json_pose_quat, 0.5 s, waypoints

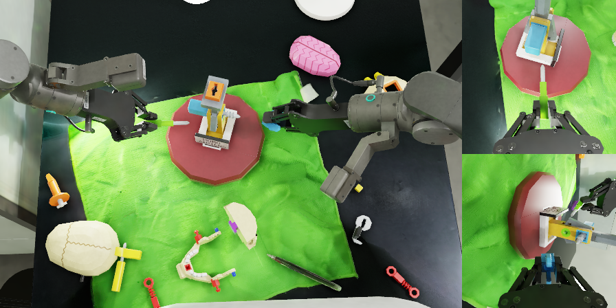R 422 -57 74, 17 84 -52, 10 51 85, 17. L 427 143 68, 0 -68 -73, -100 -2 2, 11. Camera 105 19 891, 30 -1 -95, -3 -100 0
{"right": {"position": [0.422, -0.057, 0.074], "rotation": [0.051, 0.087, 0.868, 0.487], "gripper": 0.017}, "left": {"position": [0.427, 0.143, 0.068], "rotation": [0.264, 0.666, -0.649, 0.255], "gripper": 0.011}}

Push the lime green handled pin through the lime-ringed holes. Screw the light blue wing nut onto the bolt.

{"right": {"position": [0.418, -0.050, 0.081], "rotation": [0.071, 0.088, 0.803, 0.585], "gripper": 0.000}, "left": {"position": [0.452, 0.130, 0.073], "rotation": [0.299, 0.577, -0.722, 0.236], "gripper": 0.000}}
